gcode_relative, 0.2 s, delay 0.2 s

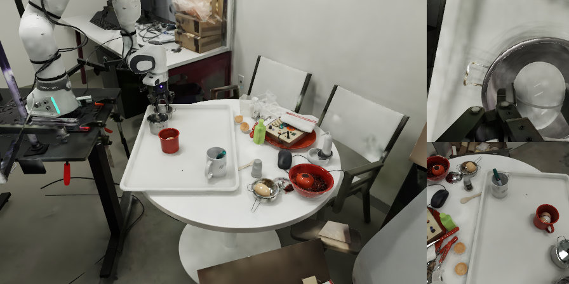R 413 164 49, 0 -1 -100, 96 27 -1, 41. Camera 644 -1200 828, 2 81 -59, 100 -2 0

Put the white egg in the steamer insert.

G91 G1 X0.3 Y-0.2 Z-5.2 A0.0 B0.0 C0.0 S0.3
